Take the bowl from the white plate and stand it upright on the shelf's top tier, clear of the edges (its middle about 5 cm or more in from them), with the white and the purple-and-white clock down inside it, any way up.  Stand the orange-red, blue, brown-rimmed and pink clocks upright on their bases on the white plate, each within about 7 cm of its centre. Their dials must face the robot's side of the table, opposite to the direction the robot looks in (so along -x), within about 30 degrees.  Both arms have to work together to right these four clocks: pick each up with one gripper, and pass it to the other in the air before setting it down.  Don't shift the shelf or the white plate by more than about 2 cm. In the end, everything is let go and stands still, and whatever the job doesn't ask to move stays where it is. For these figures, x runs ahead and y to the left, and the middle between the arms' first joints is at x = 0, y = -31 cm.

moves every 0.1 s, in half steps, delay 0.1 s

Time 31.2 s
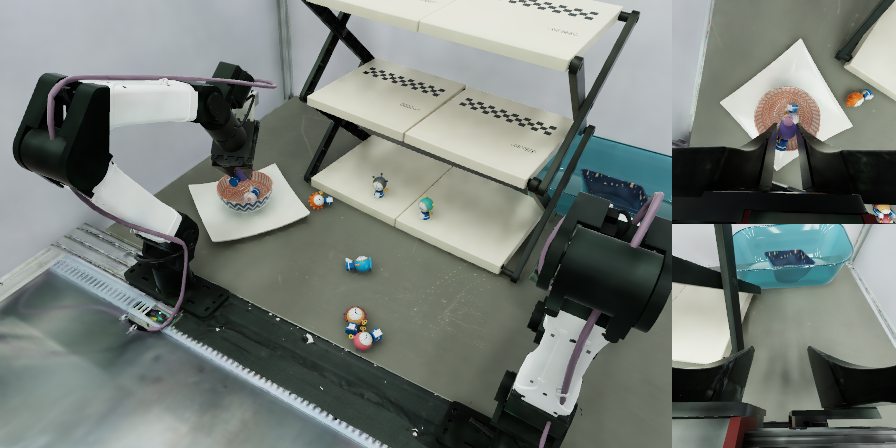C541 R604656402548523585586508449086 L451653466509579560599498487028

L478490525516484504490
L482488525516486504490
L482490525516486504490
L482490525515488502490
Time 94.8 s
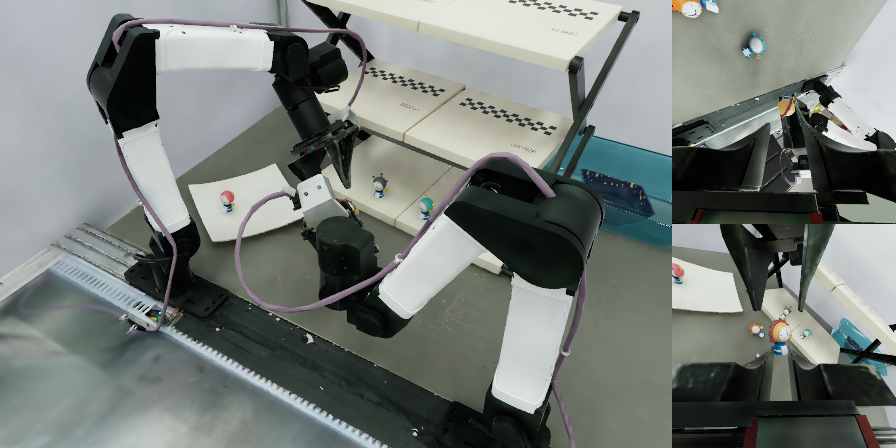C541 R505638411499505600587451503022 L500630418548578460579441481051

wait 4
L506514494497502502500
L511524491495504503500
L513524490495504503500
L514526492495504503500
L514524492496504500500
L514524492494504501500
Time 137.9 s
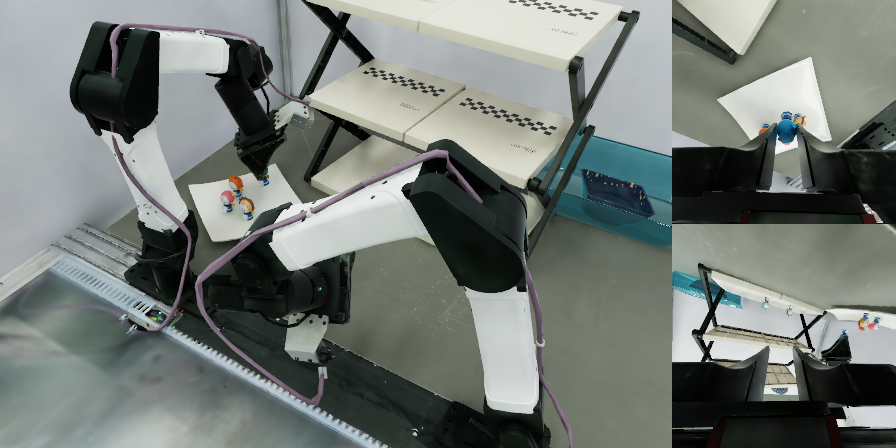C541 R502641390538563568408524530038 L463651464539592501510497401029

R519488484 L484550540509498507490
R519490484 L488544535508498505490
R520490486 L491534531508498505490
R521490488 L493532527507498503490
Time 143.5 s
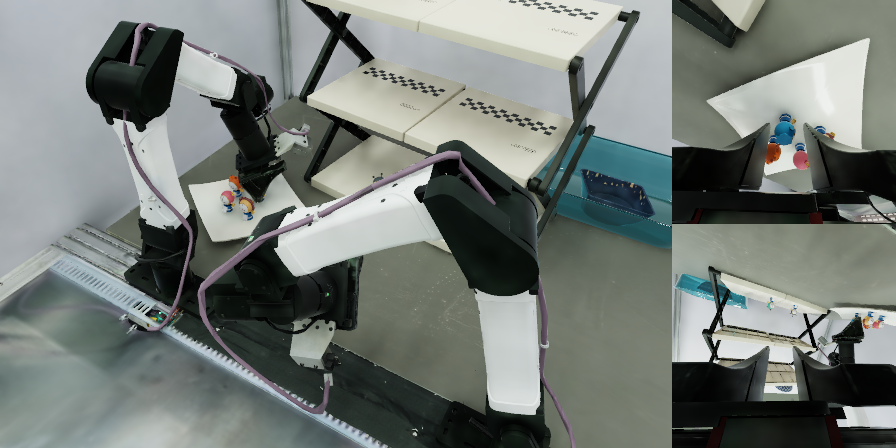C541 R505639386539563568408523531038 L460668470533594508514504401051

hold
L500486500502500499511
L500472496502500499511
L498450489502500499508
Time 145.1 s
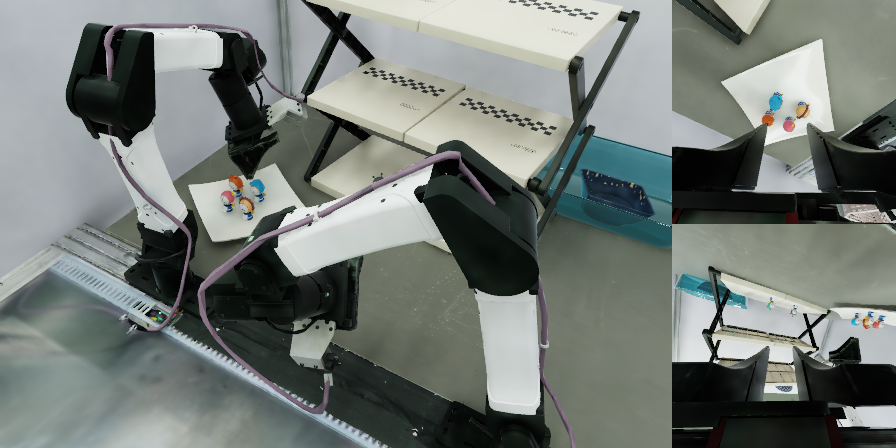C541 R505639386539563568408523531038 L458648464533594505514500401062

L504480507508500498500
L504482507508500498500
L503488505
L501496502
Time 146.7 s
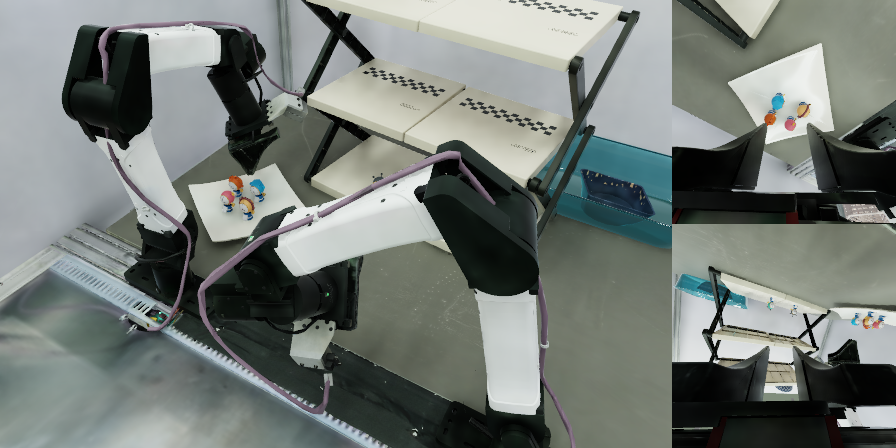C541 R505639386539563568408523531038 L459645464534594508514503401062

done
